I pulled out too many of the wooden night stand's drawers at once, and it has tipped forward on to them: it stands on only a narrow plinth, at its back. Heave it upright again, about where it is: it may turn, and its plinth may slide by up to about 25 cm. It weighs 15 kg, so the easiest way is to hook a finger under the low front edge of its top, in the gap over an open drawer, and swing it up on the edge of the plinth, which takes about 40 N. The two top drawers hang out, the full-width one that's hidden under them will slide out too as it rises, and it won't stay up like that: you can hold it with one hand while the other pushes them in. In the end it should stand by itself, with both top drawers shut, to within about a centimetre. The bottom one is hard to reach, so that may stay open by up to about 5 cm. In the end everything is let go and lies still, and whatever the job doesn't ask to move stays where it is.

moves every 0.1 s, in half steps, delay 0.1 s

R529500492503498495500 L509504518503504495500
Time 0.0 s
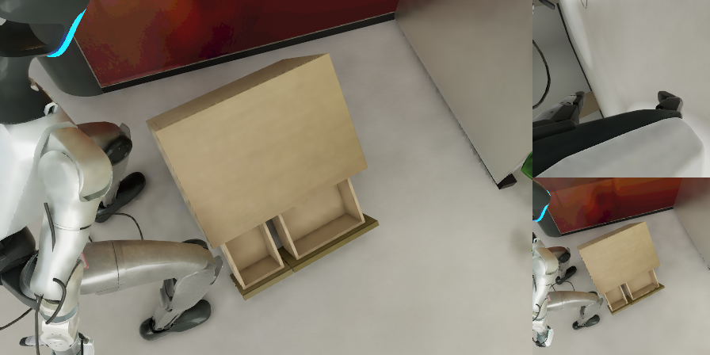C564 R381764272411542515536588469095e422677292 L310750334519574435422552536099e351662355

R559502487508496492500 L516510537503510489500
R552502493509496494500 L516510537503510489500
R556502494508498492500 L512508538503512489500
R565500489508496490500 L516508545505514488500
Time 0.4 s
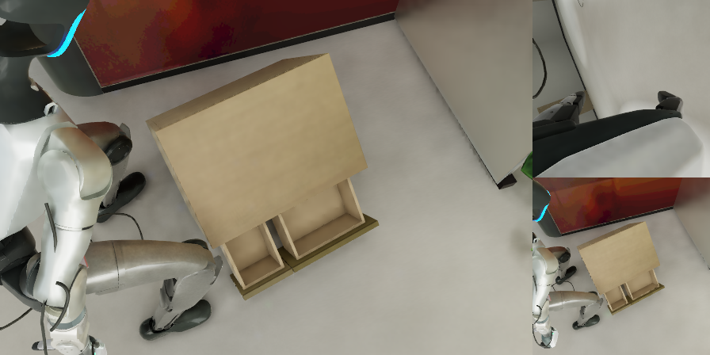C564 R389765270412545515540587473095e425675289 L313751339521574436426555539099e350661356

R578498490510496489500 L521510557506516484500
R559500495506498490500 L515508544503512489500
R556500502506498490500 L515506542504512491500
R566500499505496488500 L518506547505514488500
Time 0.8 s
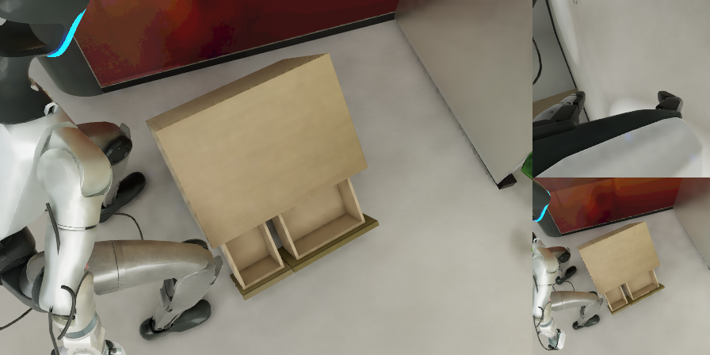C564 R400765268414549513546586478095e429672286 L316753346522574436434559546099e349660358

R580500498507494488500 L522506560507518486500
R562500498506496490500 L515504544504512491500
R561500503506496490500 L520504544506512490500
R569498505507494488500 L526506551507514488500
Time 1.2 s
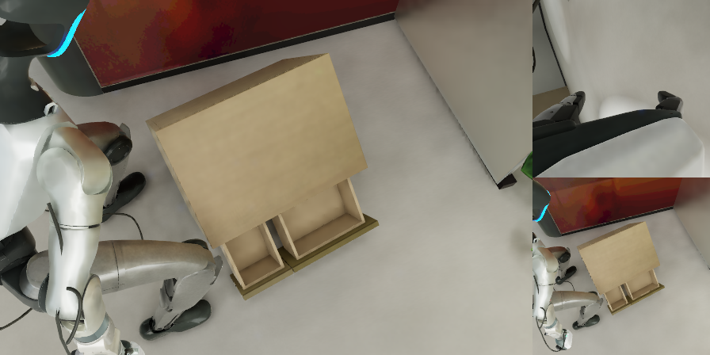C564 R411765268417554512552584483095e433670284 L319753353522574437441562551099e348660359

R584498507509492485500 L529504563509518485500
R564498508505496488500 L522504546505514488500
R563498512505496488500 L525502547506514490500
R572498516507496488500 L529500555507516488500
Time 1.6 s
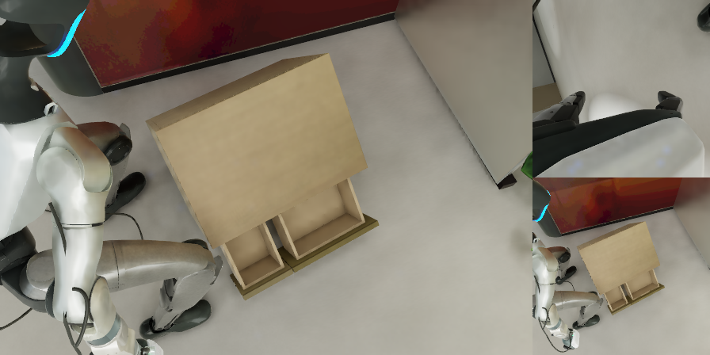C564 R422764269419558510557581489095e437669283 L323754360523575437449564557099e347659361

R589498516509492485500 L531498564509518487500
R566498514505496488500 L525500547506514490500
R565498520507496488500 L527500547506514490500
R573496526507496488500 L533498554508516490500
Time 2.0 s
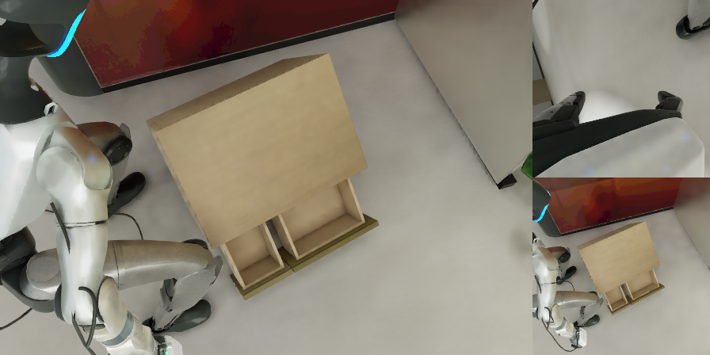C564 R432764270423563508563578494095e440667282 L327754367522575438456565563099e346658363

R591496530509494485500 L537496565509518487500
R566498524507496488500 L530496552508514490500
R565496528507496488500 L527494549508514492500
R576496538509496487500 L533492555508516490500
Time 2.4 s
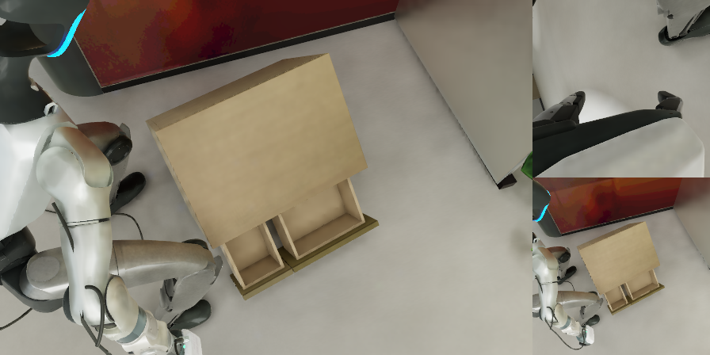C564 R443763273426567507567574498095e444666282 L331753374522576438465565567099e345657365

R592496544511496485500 L539492564510518489500
R567498536509498487500 L532494550508512490500
R566496539509500487500 L533492549508512492500
R574494547511500487500 L537490556510514489500
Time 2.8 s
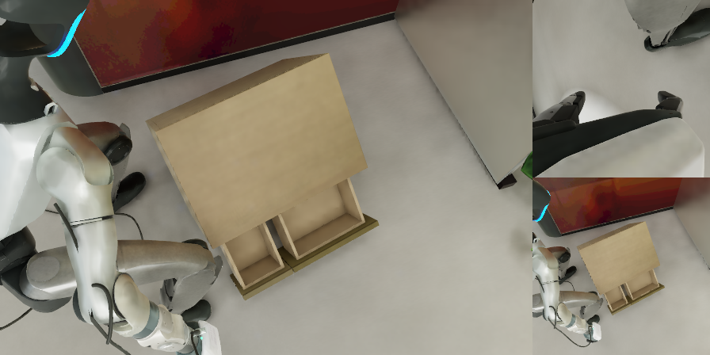C564 R453762277429570506571571503095e447666282 L336752380521576439473564571099e345656368

R591494555512500482500 L540486568512518489500
R570496546511500487500 L535490555510514491500
R568494548511502487500 L537488554510514491500
R576492555513504486500 L542486559510514491500
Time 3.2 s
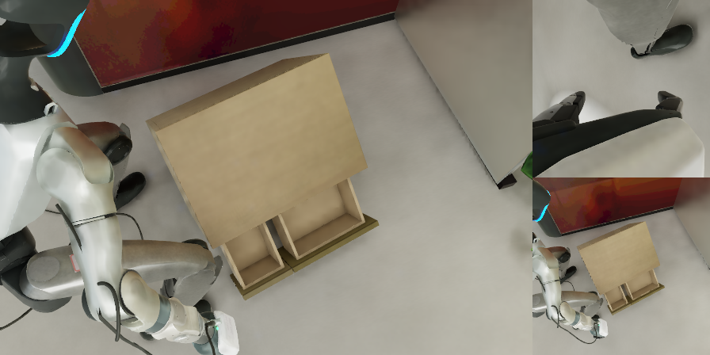C564 R462762282433574509574566506095e450666283 L340751386520577440480563575099e345655370

R591490563514504484500 L545480571512518489500
R571492550511504487500 L537484556510514491500
R569492552511506487500 L539482556512514491500
R575492559513510486500 L545480561512514491500
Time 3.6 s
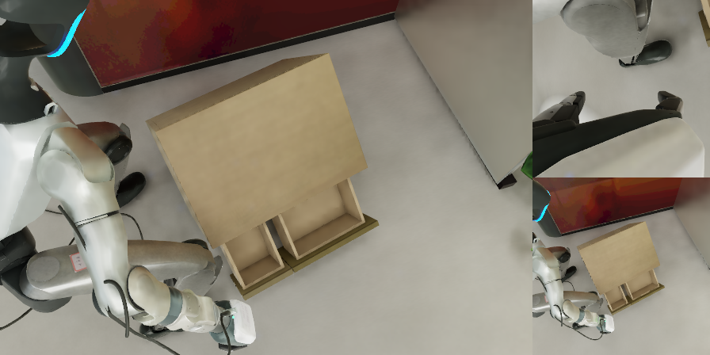C564 R471761289437577513578562508095e453667285 L344749393518578441488562578099e344655372

R588490570514512484500 L550476572514516490500
R569488552511510487500 L540480558513512493500
R567488553512514489500 L542478557513512493500
R571488566516518490500 L547474562514514490500
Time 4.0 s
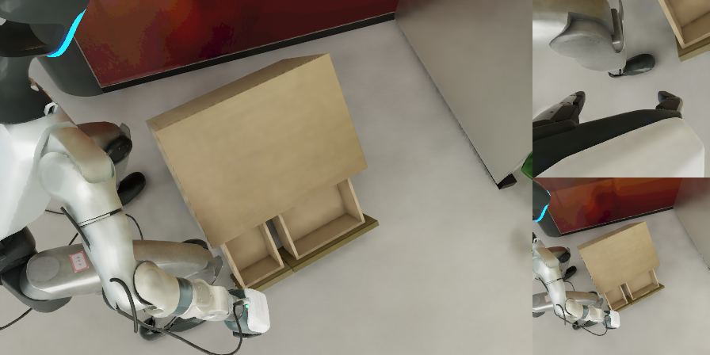C564 R479761296442579519581558507095e455668288 L349746399517580442495559580099e344653374

R583488580520522489500 L552470571514516490500
R565486558516516490500 L542476557513512493500
R560488555514522492500 L549470562514514492500
R561488569519528495500 L560464571516518490500
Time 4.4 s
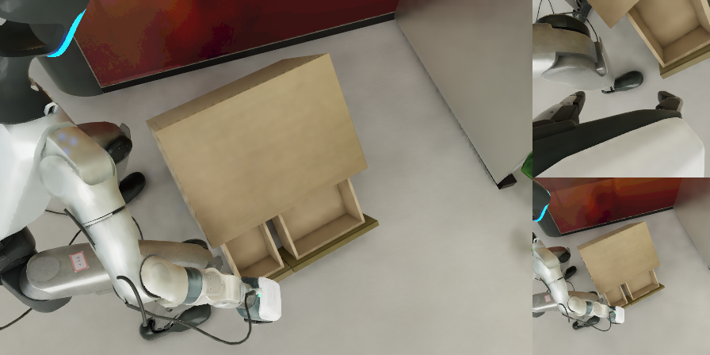C564 R487761305446578530583556502095e457671291 L354744404516581444502557582099e344652377

R558490565517528495500 L555464568516516490500
R548490566520528497500 L559460569516516490500
R542494566521532501500 L566456572518518489500
R535492557519528501500 L559458567516516492500
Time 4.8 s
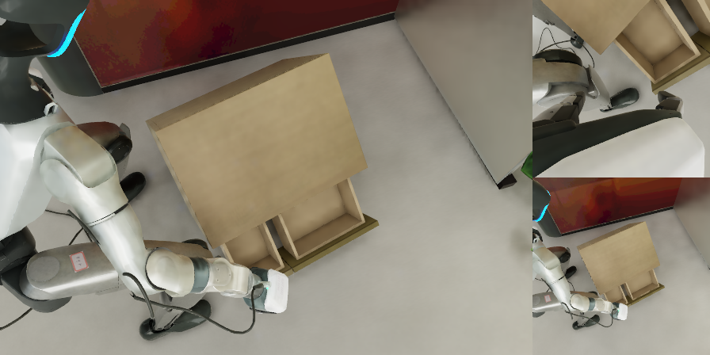C564 R492762313450575543582557494095e459674295 L360740411514583446510553584099e344651379

R531492556519528503500 L563454568518516491500
R531492562519530503500 L569448575518518491500
R526494553517528504500 L559452567516516492500
R524492554518528506500 L565448568518516491500
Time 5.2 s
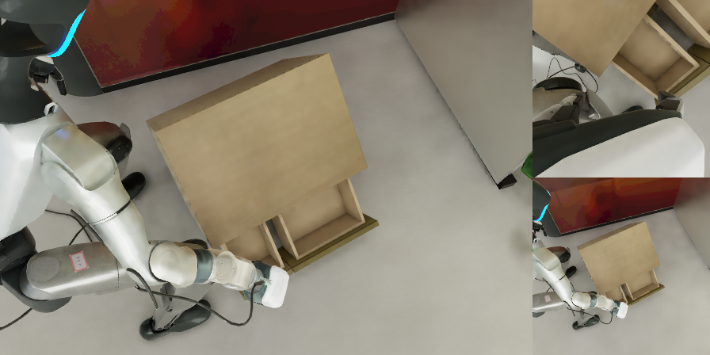C564 R492764320455569556577563485095e459678299 L367735418511585449518548586099e345649382

R521492557520530507500 L570442571520516491500
R519492551518526506500 L564446564518514491500
R516490547518526506500 L567442565520514491500
R516490552521528509500 L571438568520516491500
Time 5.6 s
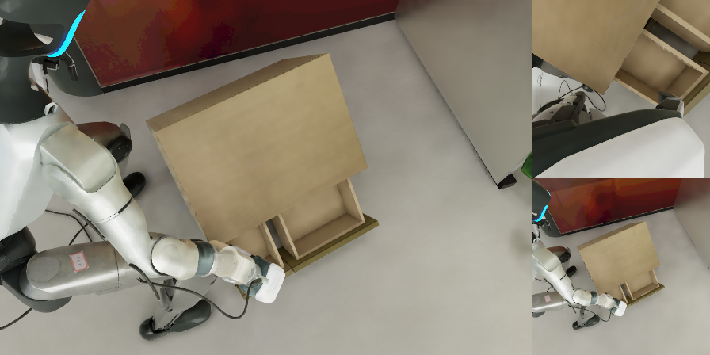C564 R491765325459562567569569478095e459680303 L374729424510588453524544586099e346648385

R515490550519526508500 L564440564520514491500
R512490546519526510500 L568436563520514491500
R506490548520528511500 L573430566522514490500
R512488545517522508500 L563438560521512493500
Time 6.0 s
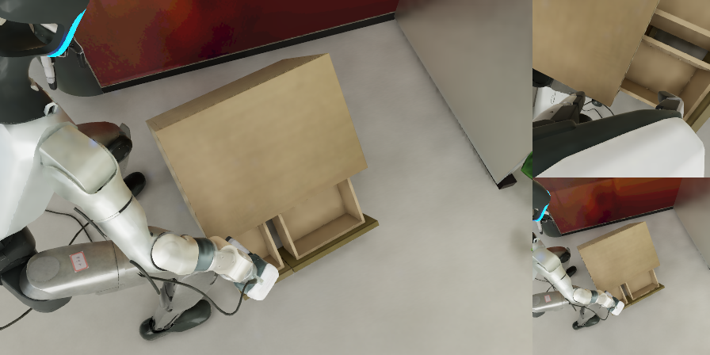C564 R488767330465554576559576473095e458682305 L381724430509590457530539587099e347647388

R511486543517522508500 L560438557521512493500
R511486543517522510500 L564432556521512493500
R508488546520526511500 L572424562523514492500
R505488544520526513500 L571422560524514490500
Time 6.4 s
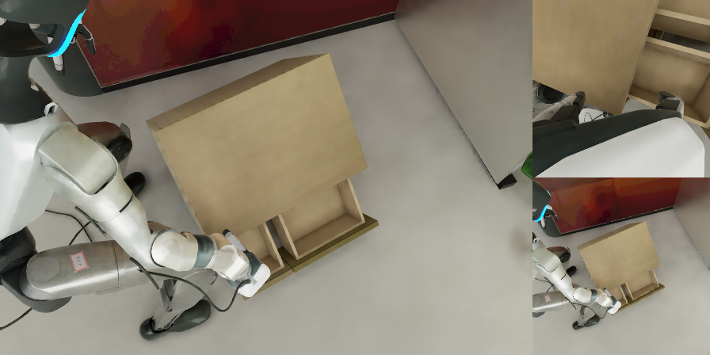C564 R485767333470547583548582470095e458683307 L387718436507592461535534587099e349646392

R505486542518524512500 L567426557522514490500
R508486539515520511500 L561428552522512490500
R514484538514516505500 L551438545518510491500
R518484537513512503500 L547442539519508493500
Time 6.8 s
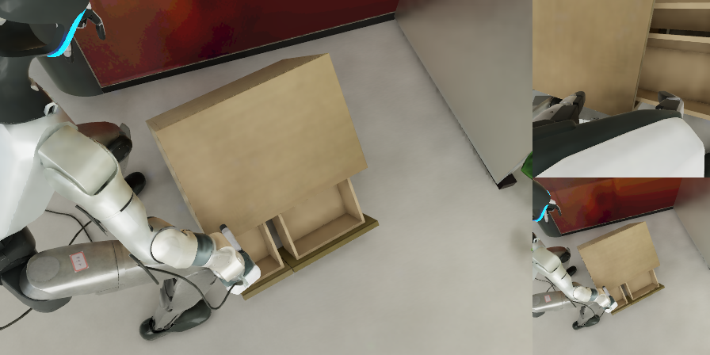C564 R482768336476541588536588469095e458684309 L393712440506594466540529587099e350644395

R517484535513512501500 L547442539518508491500
R515484533513510503500 L545442540518508491500
R517484533513510501500 L542446535516508492500
R512486530511508503500 L542448535516506492500
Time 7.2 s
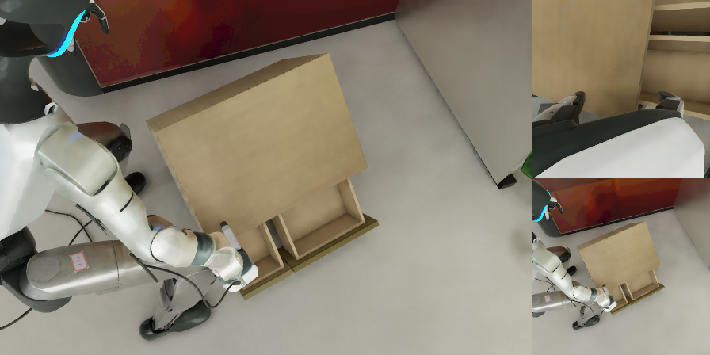C564 R481768337480538590532589469095e458684310 L396709442506594468541527587099e351644396

R510484532513508503500 L542448535516506492500
R509486533513508503500 L541446537518508491500
R507484535514510505500 L542448535516508492500
R507486533512508505500 L539450531516508492500
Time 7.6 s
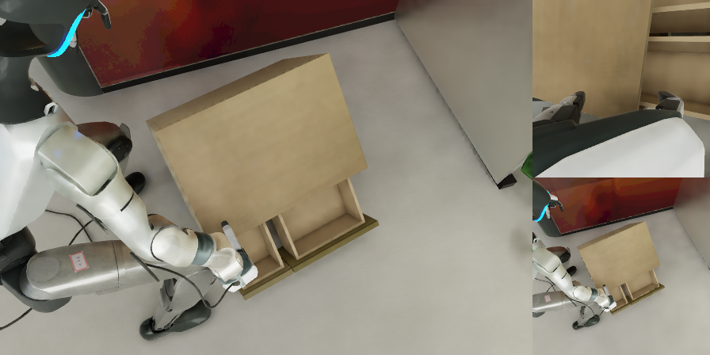C564 R482768338482537591530590469095e458684310 L398707444506595469542526587099e352644397

R507486533511506503500 L534454528514506492500
R505486534511504503500 L529460525514506492500
R507484533513504503500 L529460525514506492500
R505486534513504503500 L529460525514506492500
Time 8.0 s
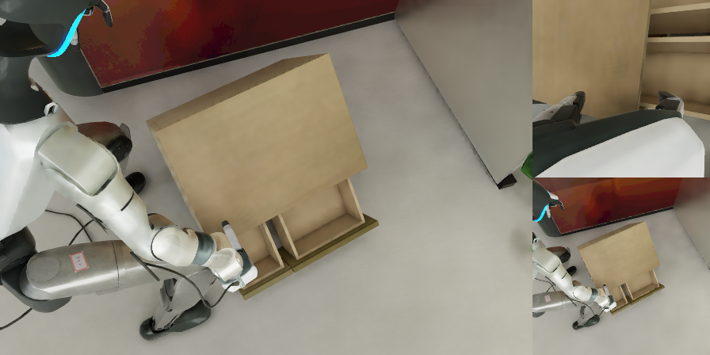C564 R482768338483538591529590468095e458684310 L398706444506595470542525587099e352643397

R505486534513504503500 L531458525514506492500
R504486532511504501500 L526466520511504493500
R506486531511502501500 L516476514507502496500
R507484535513502501500 L506488509
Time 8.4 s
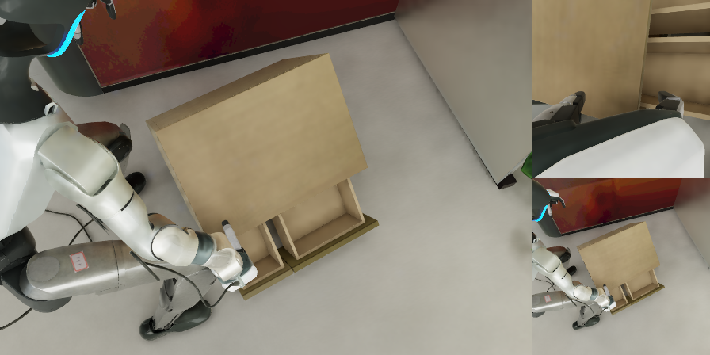C564 R482768338484537591529590469095e458684311 L402702447508596474545520587099e353643398

R506486530511502503500 L503494503
R506486531511502501500
R506490523508502500500
R508490523506502500500
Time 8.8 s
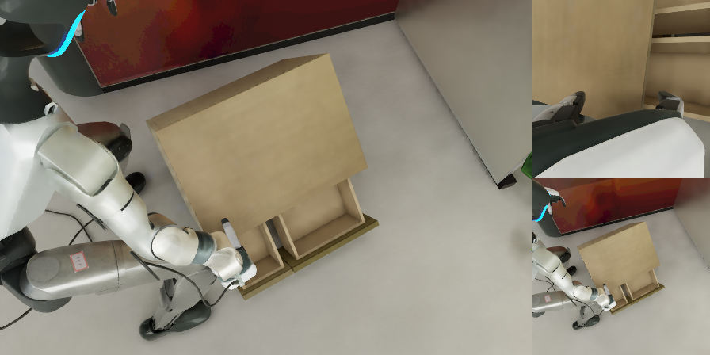C564 R481767339484535592528592471095e458684311 L402701447509597475545518587099e353643398

R510492514
R510492514
R511494510
R512496505
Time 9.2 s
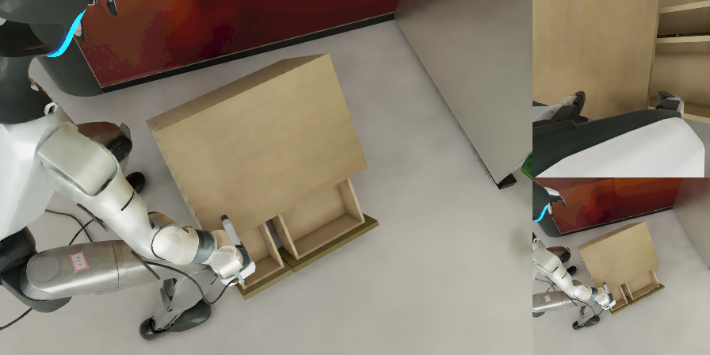C564 R481767341484533593526592472095e458684311 L402701447508597475545518587099e353643398

R509496504
R508498498
R507500496
R505500497
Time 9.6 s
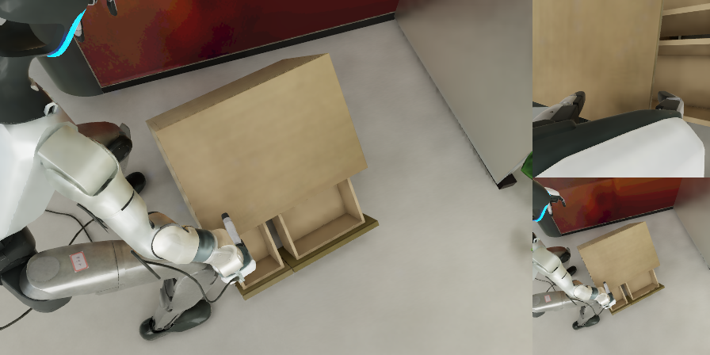C564 R481766342484532594526593473095e458684311 L402701447508597475545518587099e353643398

R503502495
R501500498
R501500498
hold
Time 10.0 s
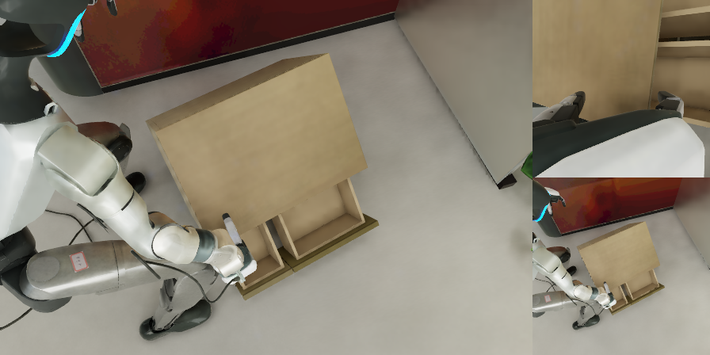C564 R482766342484532593526592472095e458684311 L402701447508597475545518587099e353643398

hold
hold
R495502514502500501500
R492506527505500503500
R484512533
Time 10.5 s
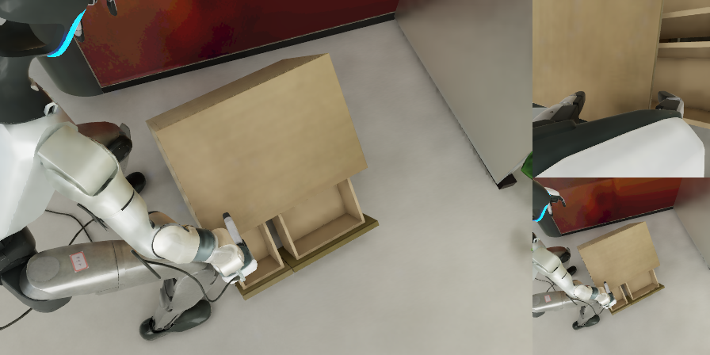C564 R482766343485531594526593473095e458684312 L402701447508597475545518587099e353643398

R476518527
R477516516
R480514518
R481510522
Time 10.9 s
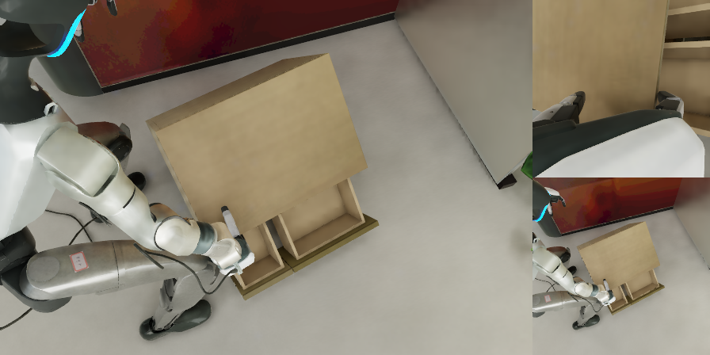C564 R480768348485530594526593474095e458685315 L402701447508597475545518587099e353643398

R481510522
R483506521
R485506522
R486504524
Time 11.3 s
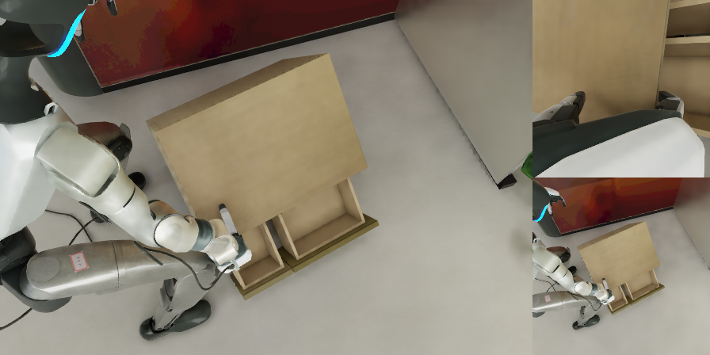C564 R479770350486531594526593473095e458686317 L402701447508597475545518587099e353643398

R487504520
R487500520
R487500522
R489498521
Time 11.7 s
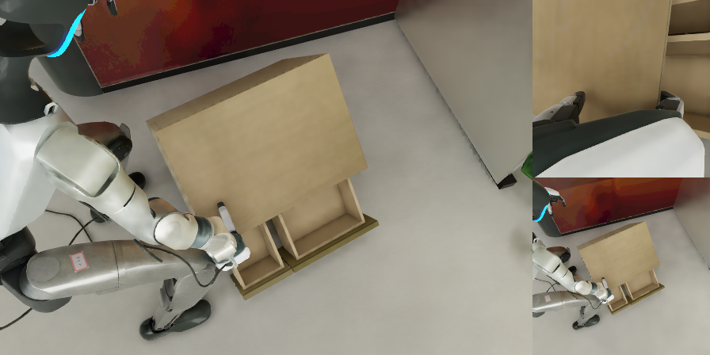C564 R478770351485532594526593472095e457686318 L402701447508597475545518587099e353643398

R488498518
R490496517
R490496517
R492496517
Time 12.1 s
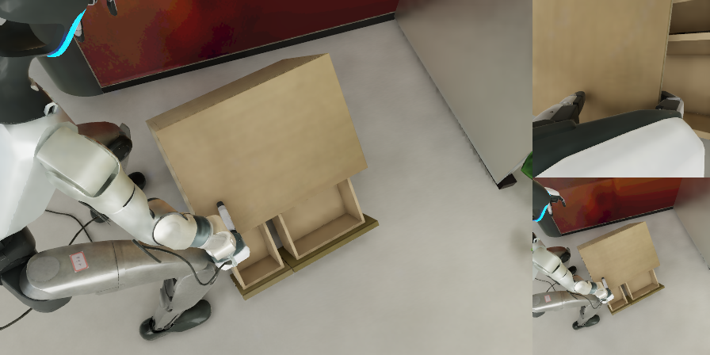C564 R477771351485533593526592472095e457686318 L402701447508597475545518587099e353643398

R492496517
R491496515
R491496515
R493496514
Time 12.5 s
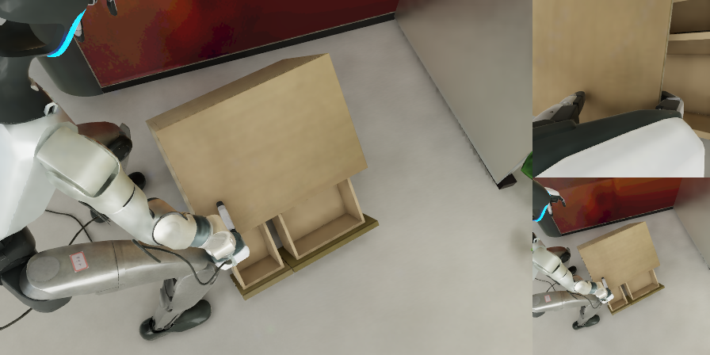C564 R477771351485533593526592472095e457686318 L402701447508597475545518587099e353643398

R495496512
R498490523509500502491
R499484535513500503491
R504478540516500500490
R507472544518500499492
R513466550522500498491
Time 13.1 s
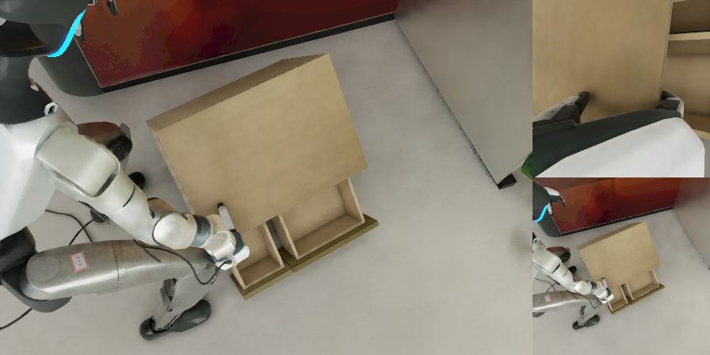C564 R477771352485533593526592471092e457686318 L402701447508597475545518587099e353643398

R517462556524500498491
R521456558526500497489
R525450564530500496490
R525446566530498494490
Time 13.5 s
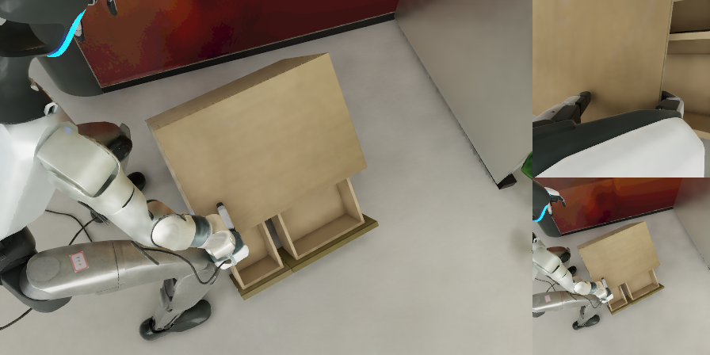C564 R476770352484533593525593472091e456687317 L402701447508597475545518587099e353643398

R527444565529498492490
R529438571530498490490
R530434575532498490490
R529426579532498490490
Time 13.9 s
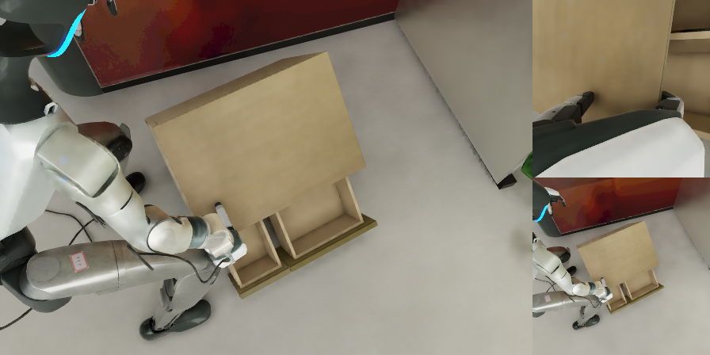C564 R475769352483532593526593473089e454687315 L402701447508597475545518587099e353643398

R528420584534496489490
R527414588536496488490
R528412590538496488490
R529406594540496486490
